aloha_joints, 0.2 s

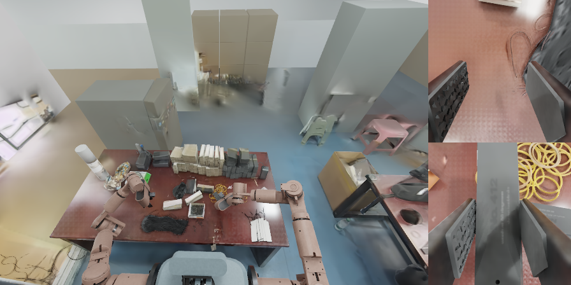R joints 6 89 -21 -79 74 50 53, 511 -64 86, 42 28 -86, 58 -81 2, 33. L joints -138 -62 131 -97 -55 113 30, 484 419 105, 2 -5 -100, -97 -26 0, 47. Camera -55 -57 1249, 70 3 -71, 3 -100 -2
[-2.405, -1.082, 2.285, -1.699, -0.953, 1.968, 0.524, 0.58, 0.098, 1.557, -0.367, -1.375, 1.295, 0.873, 0.917, 0.40]

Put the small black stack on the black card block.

[-2.405, -1.082, 2.285, -1.699, -0.953, 1.968, 0.524, 0.58, 0.016, 1.619, -0.284, -1.114, 1.406, 0.871, 0.613, 0.00]
